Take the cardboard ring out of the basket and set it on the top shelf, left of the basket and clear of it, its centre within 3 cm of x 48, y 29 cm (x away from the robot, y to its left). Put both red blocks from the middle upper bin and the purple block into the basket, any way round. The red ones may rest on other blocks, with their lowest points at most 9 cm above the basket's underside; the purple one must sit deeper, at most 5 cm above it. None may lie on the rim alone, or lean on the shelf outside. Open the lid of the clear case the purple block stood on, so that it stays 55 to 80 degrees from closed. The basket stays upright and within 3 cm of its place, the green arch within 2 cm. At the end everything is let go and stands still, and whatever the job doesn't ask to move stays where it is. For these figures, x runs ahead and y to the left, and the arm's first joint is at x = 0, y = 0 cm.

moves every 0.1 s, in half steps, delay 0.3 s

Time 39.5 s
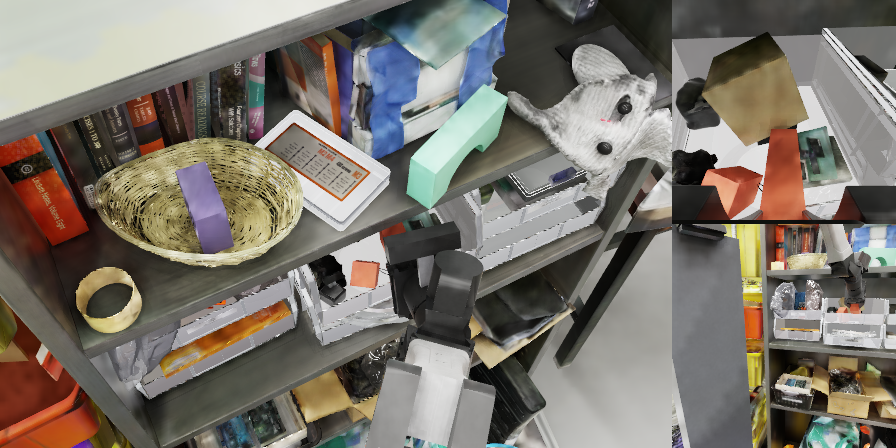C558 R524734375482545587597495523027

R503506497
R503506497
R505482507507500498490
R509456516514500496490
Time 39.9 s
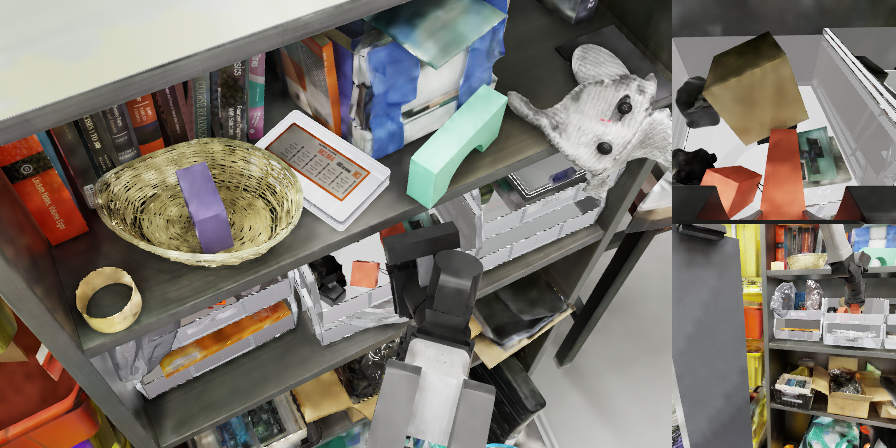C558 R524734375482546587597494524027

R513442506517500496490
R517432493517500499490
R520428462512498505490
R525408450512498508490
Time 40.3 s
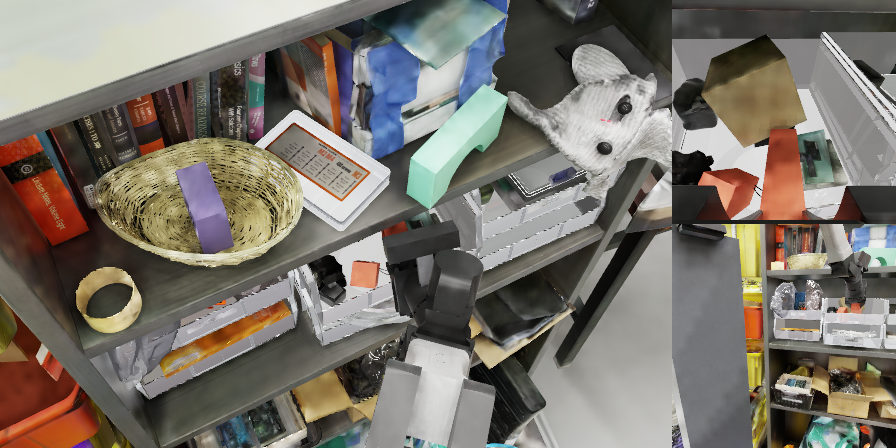C558 R524732376483542589597490523027

R533402441511498512490
R536398441512498513490
R531396442514496515490
R522394439514496515490
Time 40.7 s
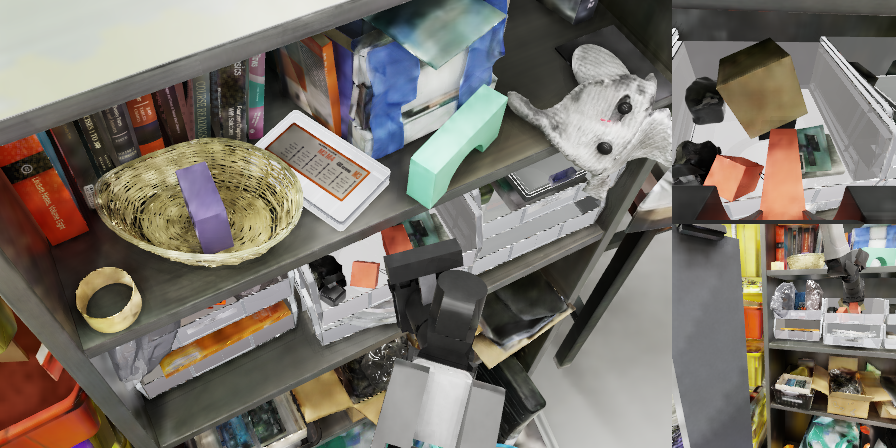C558 R526730366483542589597492523027

R514406457512494513490
R511396443512494513490
R511382421512494513490
R505378425512496511490
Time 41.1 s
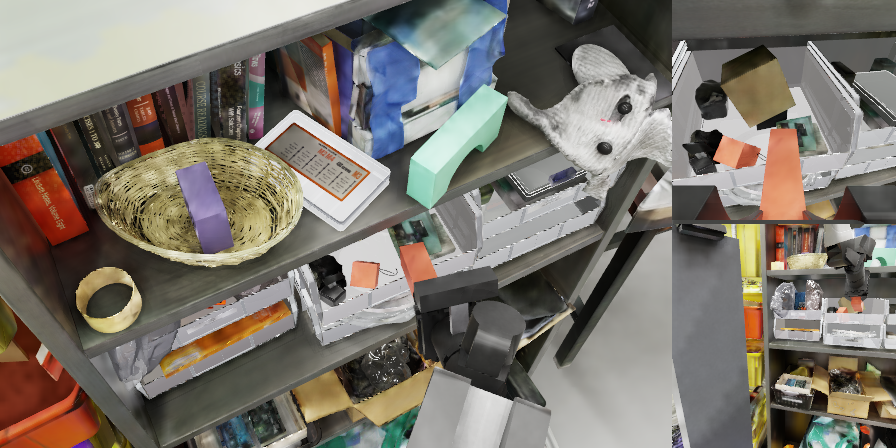C558 R531723355481540590598497522027

R507380444515496508490
R486378453514496505490
R464376447513494506490
R443362444514494505490
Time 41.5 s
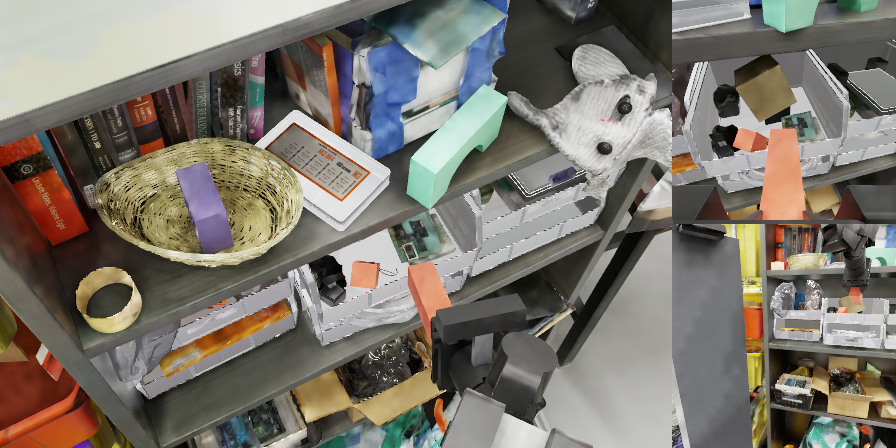C558 R533713343480538590598501522027

R429350448517494505490
R414348453519494506490
R401352458519492506490
R398362455516494506490
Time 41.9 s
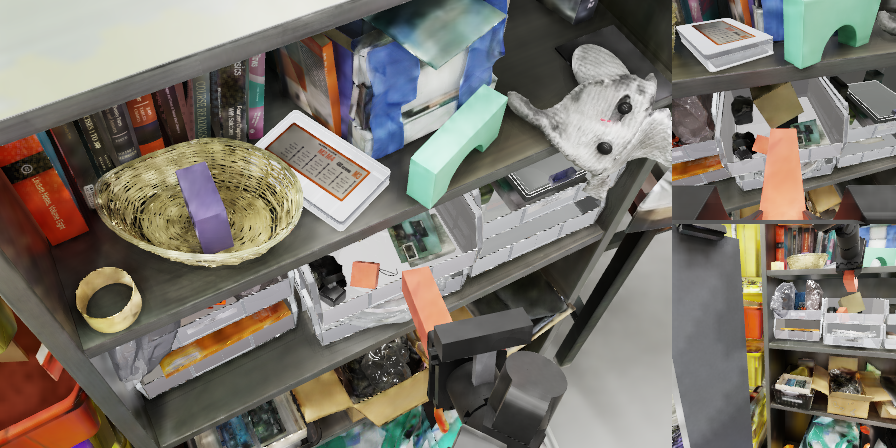C558 R527698333478536591597502523027

R402370451513496506490
R403374449512498508490
R405376448512500508490
R403378449512500508490
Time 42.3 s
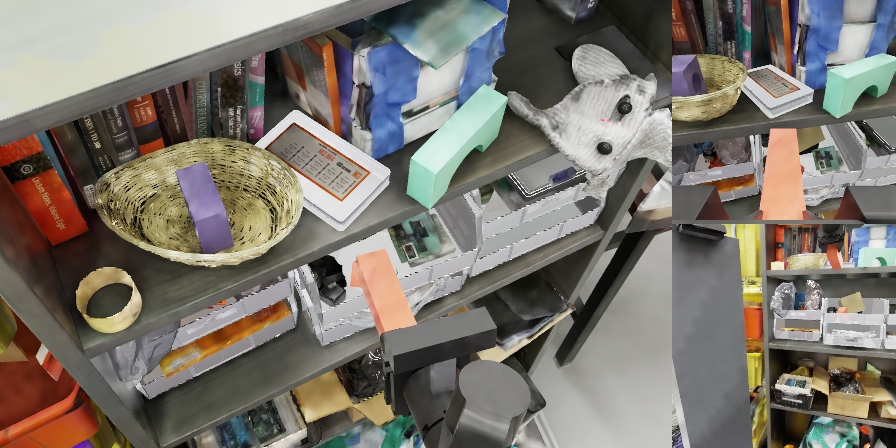C558 R511677326473529592596500528027

R405382450515502508490
R413406471512502508490
R423432488509504508490
R436456500503504508490
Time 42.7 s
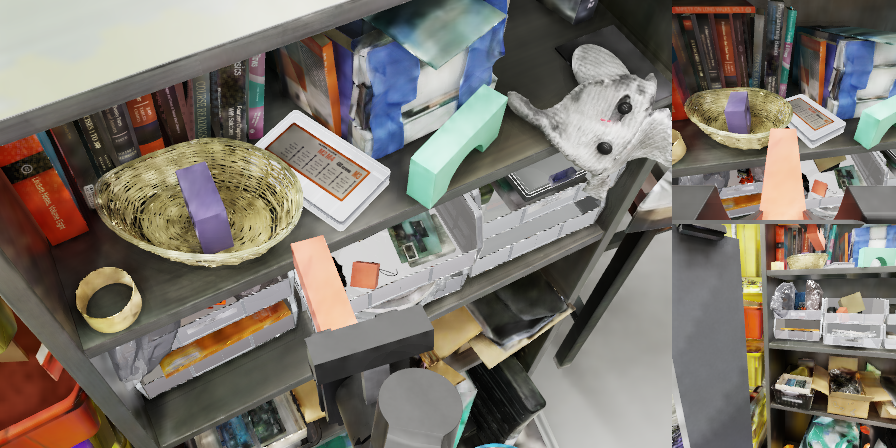C558 R494659320470524592595499531027

R442458520507506507490
R443448543512506508490
R438456555510504506490
R460472539507504507490
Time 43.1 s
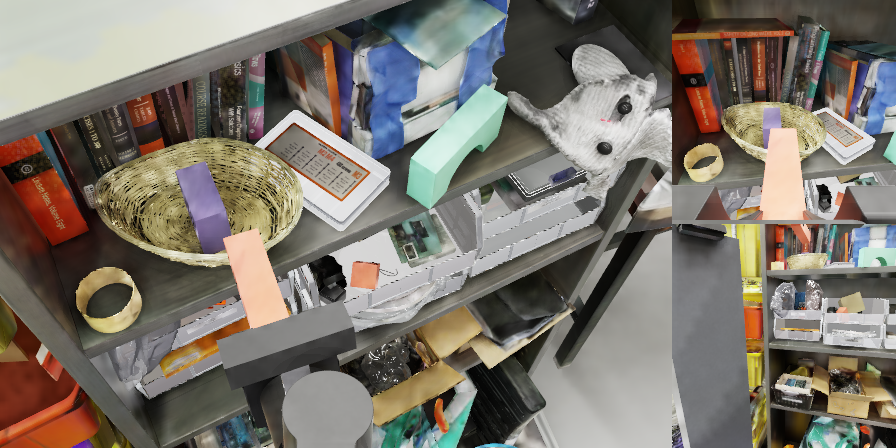C558 R480654319468525591594500534027

R461478541507504507490
R456478549507504507490
R443478561506502508490
R453476547506502508490
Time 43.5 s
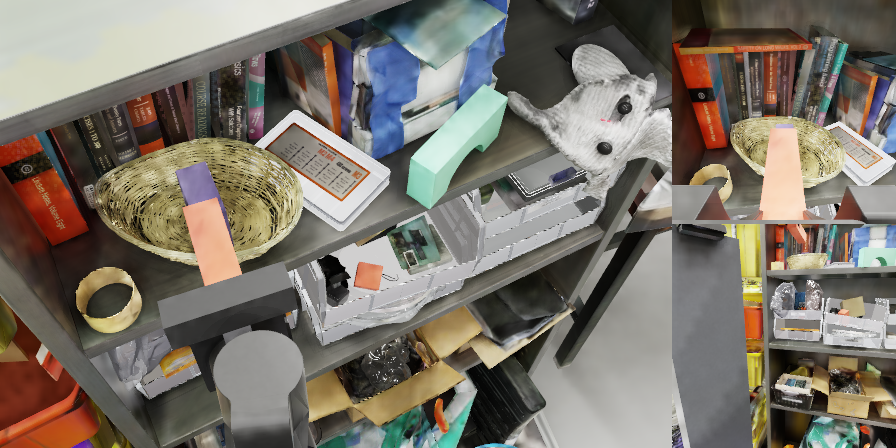C558 R472653326468523592594499533027

R456476547508502509490
R455474548509502508490
R451476550507500507490
R454478542506500508490
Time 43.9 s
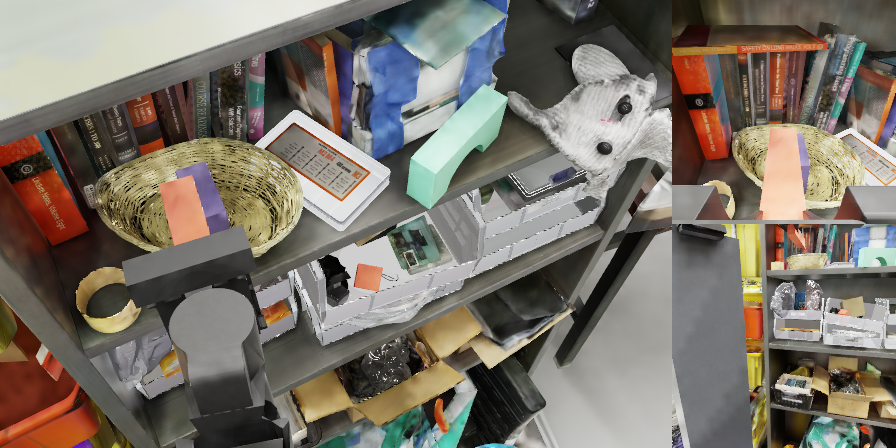C558 R464655334468524592594499533027

R469474532506500508490
R475476526506500508490
R476476521506500508490
R473476519506498508490
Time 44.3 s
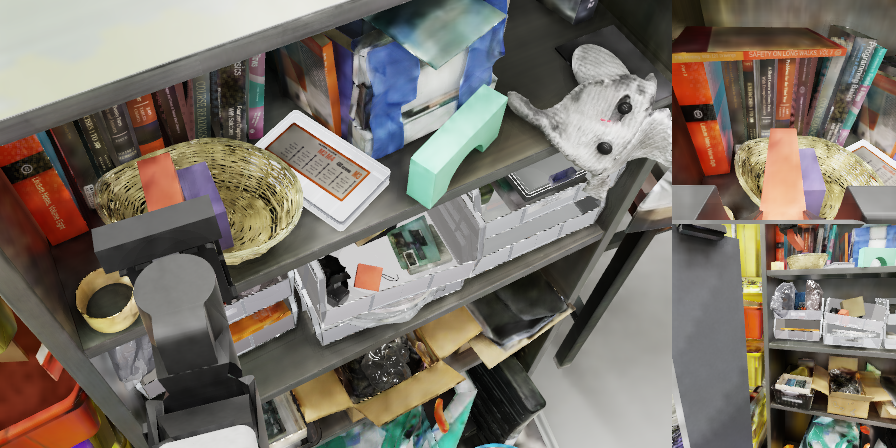C558 R457656343468523592594498534027

R475476516505498510490
R478474513505498510490
R480472514505500510490
R478474513505500507490
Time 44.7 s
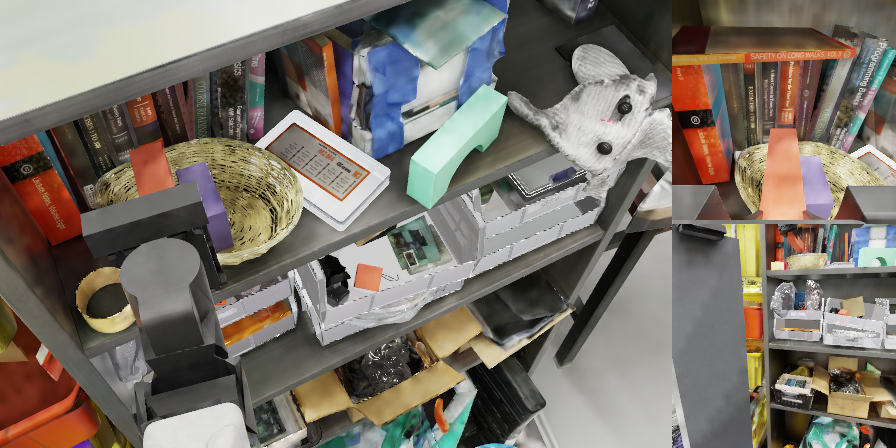C558 R454656346468523592594498534027

R478476513505498507490
R483478507503498508490
R489480503503498508490
R490478499503498508490
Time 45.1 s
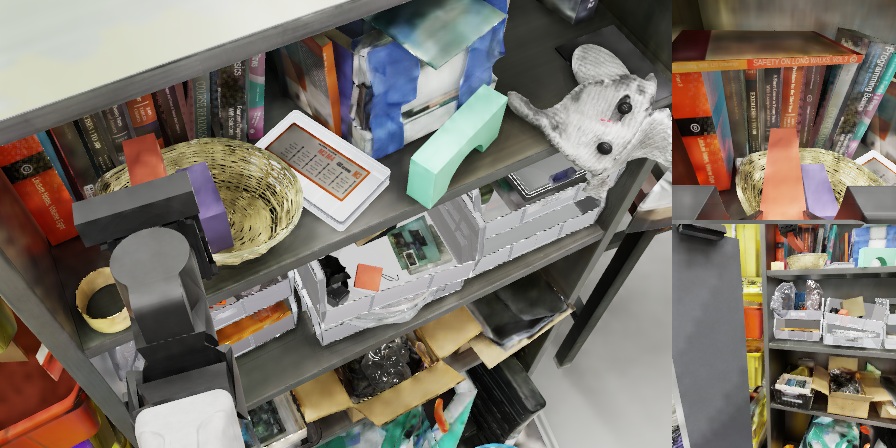C558 R452656349468522592594498533027

R490476499503498508490
R490476499503498508490
R490476499503498508490
R492476501503498505490
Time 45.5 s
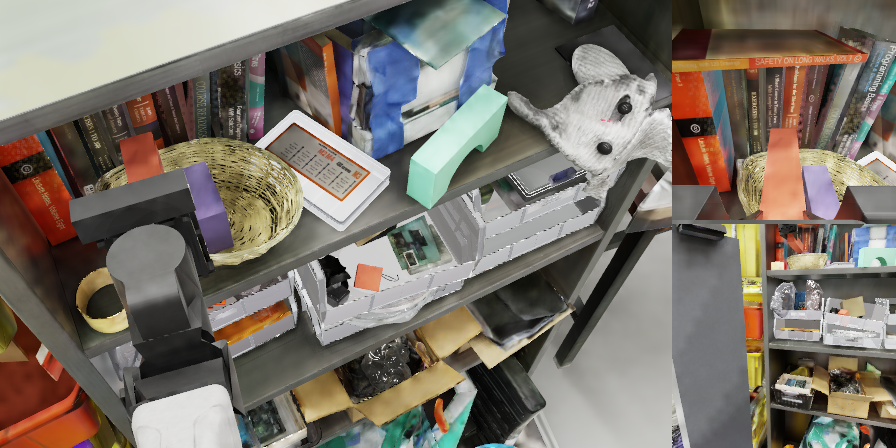C558 R452656349468522592594498533027

R493478499
R496482499
R497486497
R500488497
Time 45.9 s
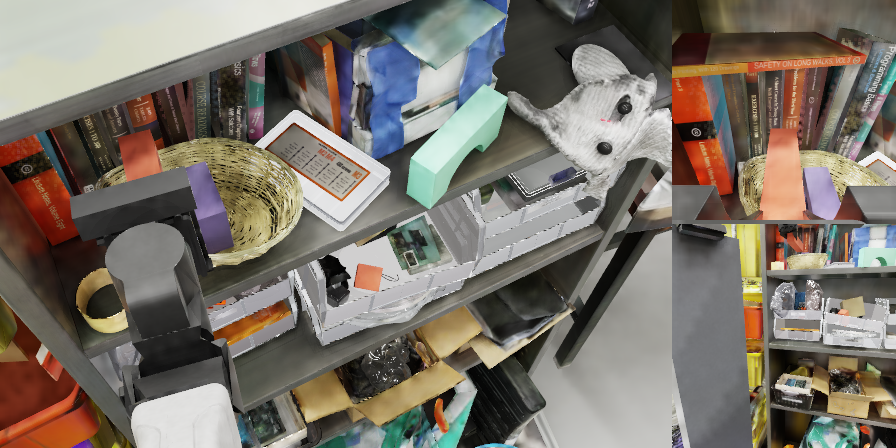C558 R451655349468521592594500533027

R500486497
R500488497
R500488497
R499488499
R499492499
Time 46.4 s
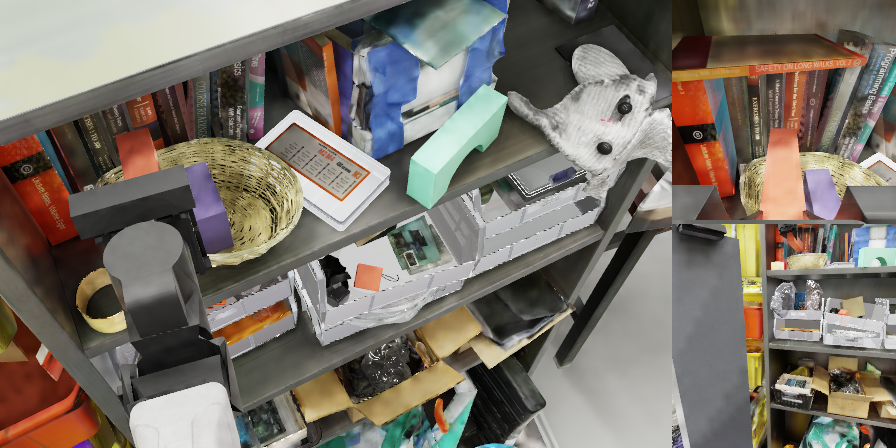C558 R451655349467521592594500533027

hold
hold
hold
R499512510488500495490
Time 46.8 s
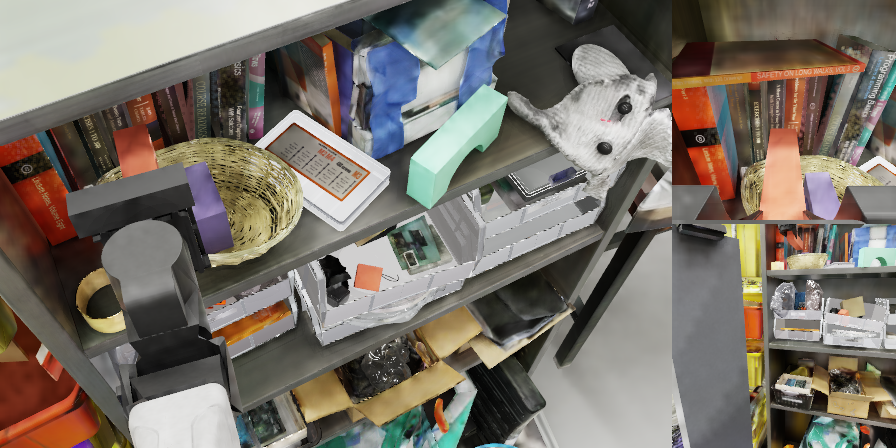C558 R451653349467520592594500534027

R497524521474500490490
R494526534468500488490
R493536544464500487490
R498568536462500485490
R500588527462500485490
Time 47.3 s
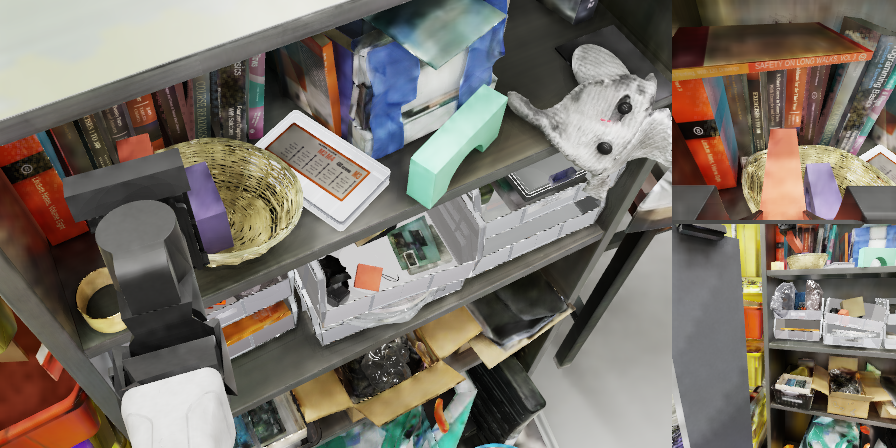C558 R451652350468532589594501534027

R505596510471500488490
R509594502478500489490
R510576498484500491522
R508562499488500492522
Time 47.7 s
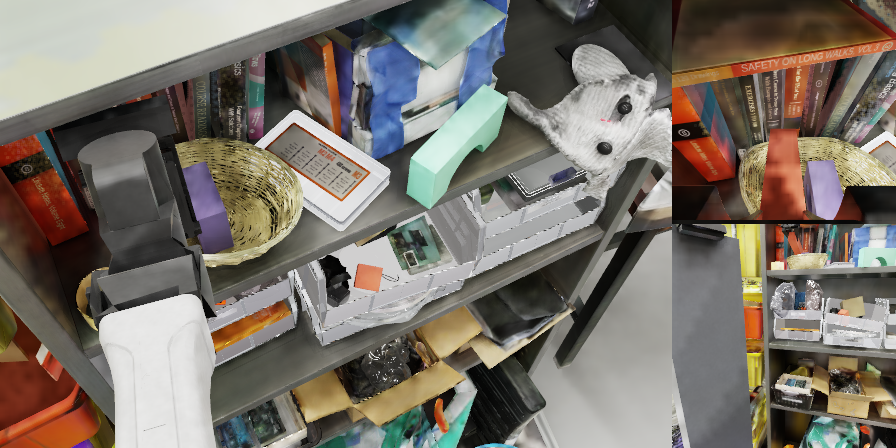C558 R449658354470550581594502533027

R507552504493500493521
R507550504493500493500
R507550504493500493500
R507550504493500493500
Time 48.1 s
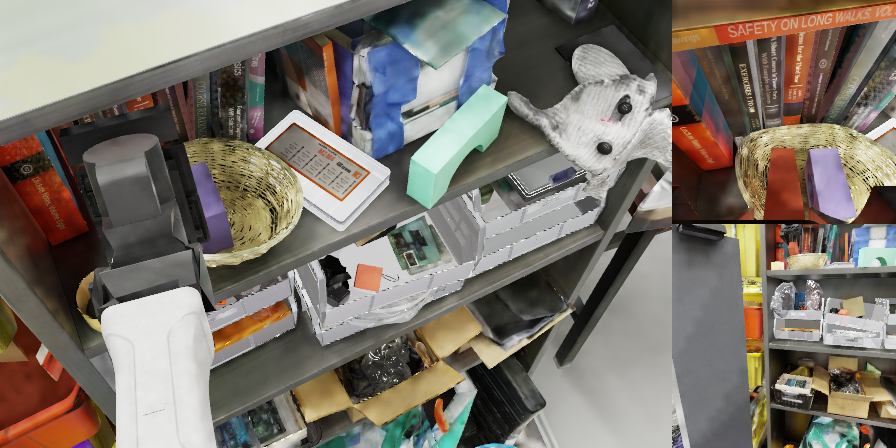C558 R450661353471553580594502533049

R507544504494500495500
R506526502
R506510502
R506476502510502504500
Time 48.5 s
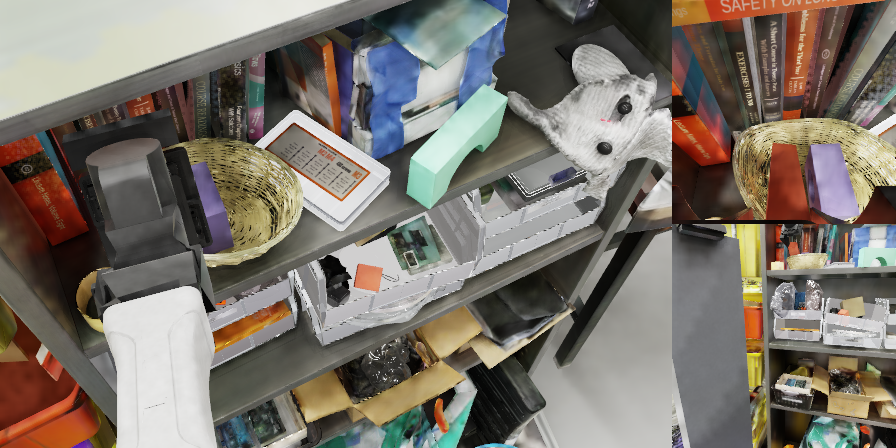C558 R450666353471556578594501534049

R504452501520502507500
R509444484523502510500
R515440465525502511500
R522434442523502510500
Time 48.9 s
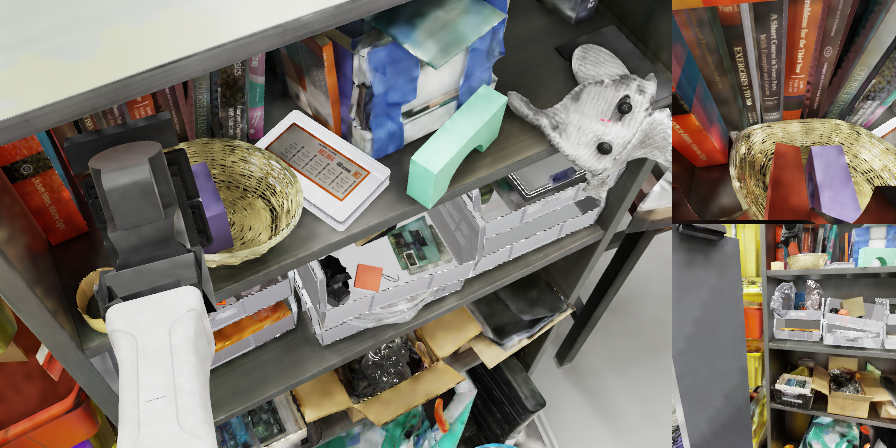C558 R449665356470551581594500534049

R528438423517502507500
R526454432509500505500
R529466432506500505500
R535476424
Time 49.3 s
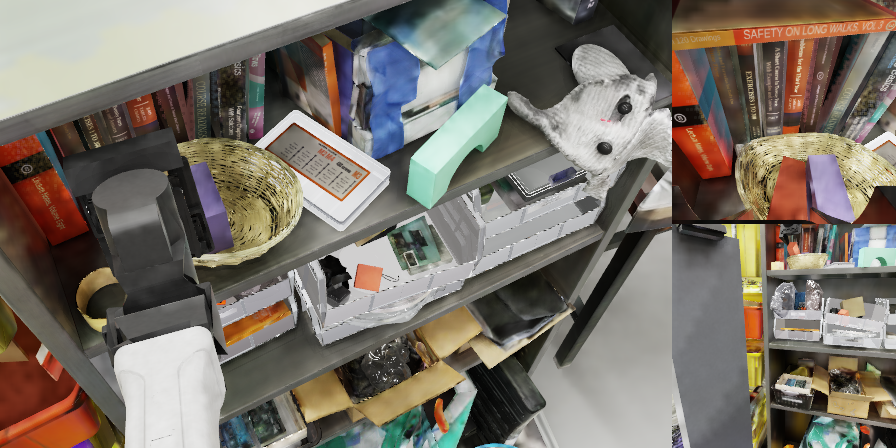C558 R451659349469539586594499534049

R535482424
R545482443504500504494
R556486458507498504494
R572506476506496505491
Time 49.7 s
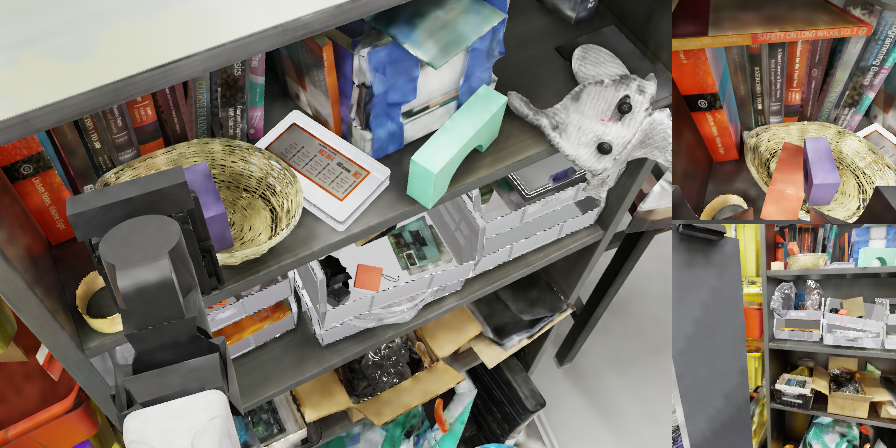C558 R455657340469538587594500534049

R580518491504494504492
R571522496504492504500
R564530498504488504491
R561544498500486503488
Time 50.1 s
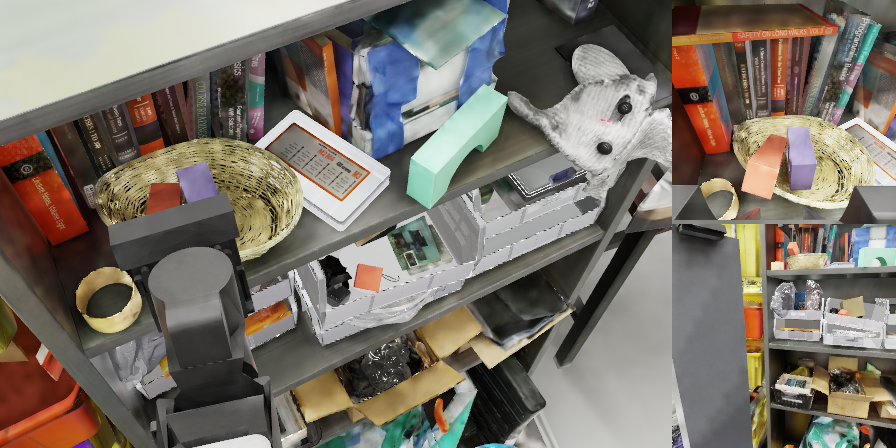C558 R467656337469533589595500533032

R566562497497486503500
R542552492496488502500
R538552493497488503489
R541548502500488503491
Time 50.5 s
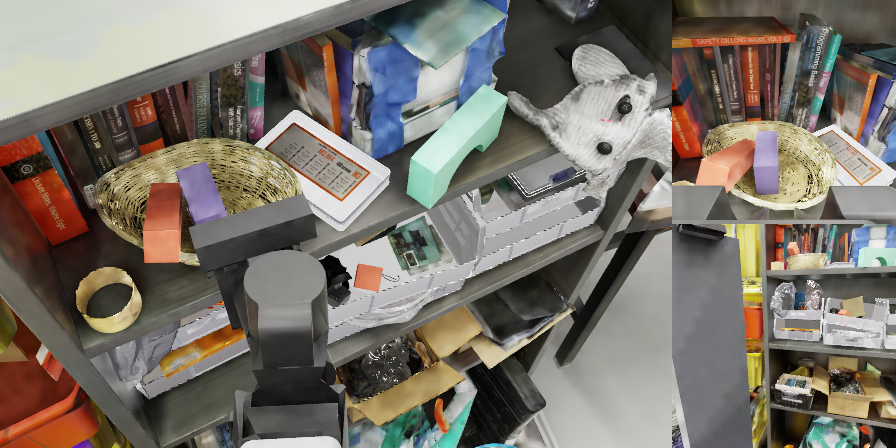C558 R479658341467527591594500534024

R554558508499490504500
R541548502496492504500
R535540512502492504493
R533530526509492505494
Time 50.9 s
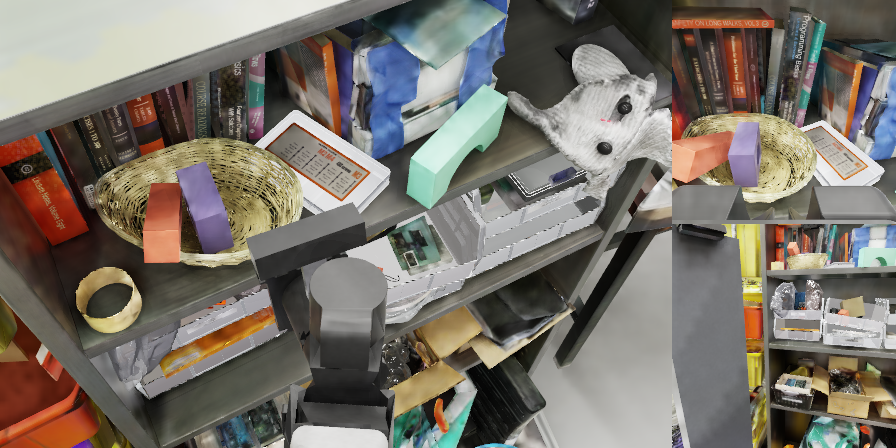C558 R488665343464525590593500537015

R538540536509494505500
R532532521
R520526523502496504495
R507512531506496502495
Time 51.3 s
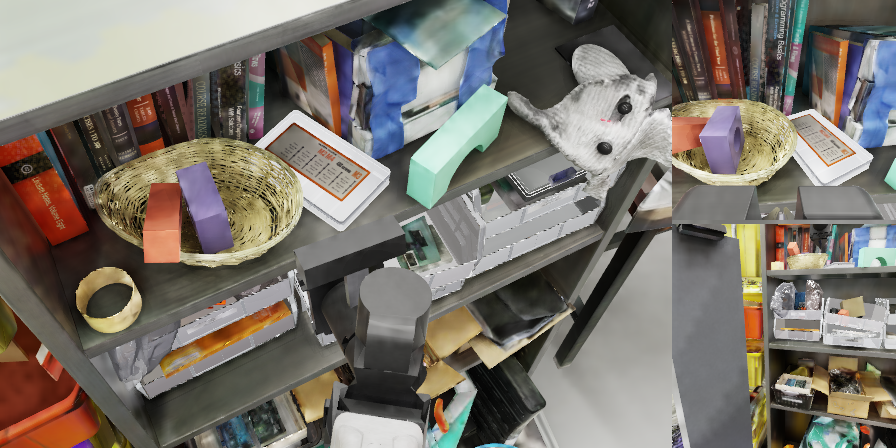C558 R495673347462522590592500539005

R509514535506496502500
R508516521
R503514518
R500506518
